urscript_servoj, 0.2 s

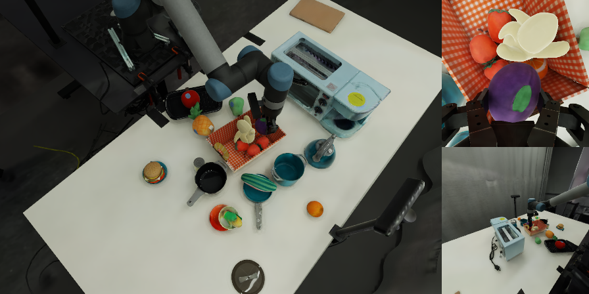R joints -189 -49 82 -123 -90 119, 716 28 135, -1 1 -100, -79 61 2, 55. Camera 963 -518 1066, -30 34 -89, 75 67 0
servoj([-3.2933, -0.8539, 1.4374, -2.1405, -1.5624, 2.0757])
rq_move(89)

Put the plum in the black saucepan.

servoj([-3.2932, -0.8904, 1.4196, -2.0974, -1.5626, 2.0757])
rq_move(210)
